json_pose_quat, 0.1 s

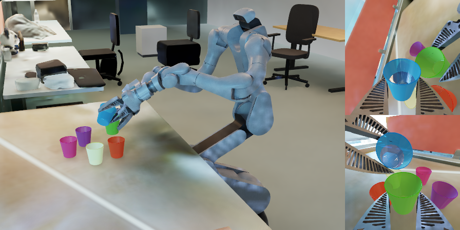R 552 59 119, 72 51 -47, 58 -81 0, 73. L 590 126 199, 80 -27 -54, -60 -23 -77, 75. Base. Camera 827 1818 813, -29 -89 -34, -95 31 0
{"right": {"position": [0.552, 0.059, 0.119], "rotation": [0.156, -0.817, -0.263, -0.489], "gripper": 0.073}, "left": {"position": [0.590, 0.126, 0.199], "rotation": [0.192, -0.652, 0.588, -0.439], "gripper": 0.075}, "base": [0.000, 0.000, 0.000]}

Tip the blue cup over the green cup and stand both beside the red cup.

{"right": {"gripper": 0.061}, "left": {"position": [0.591, 0.121, 0.203], "rotation": [0.219, -0.614, 0.629, -0.424], "gripper": 0.065}}
